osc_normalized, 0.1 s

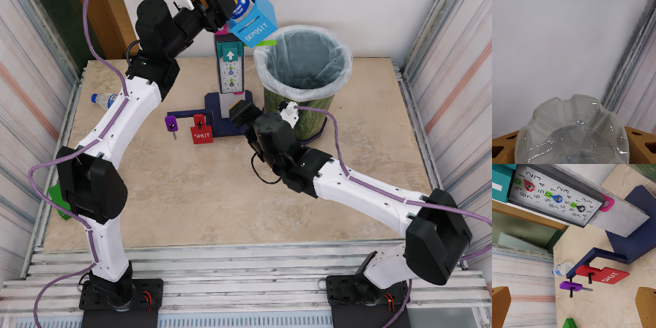R 349 -16 264, 85 37 -37, -14 -52 -84, 86. L 528 36 481, 74 -65 19, -66 -64 39, 55. Camera -168 -5 967, 49 0 -87, -2 -100 -1

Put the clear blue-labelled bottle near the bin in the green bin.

[0.000, 0.000, 0.000, 0.000, 0.000, 0.000, -0.84, 0.001, -0.010, -0.012, 0.000, 0.000, 0.000, -0.10]
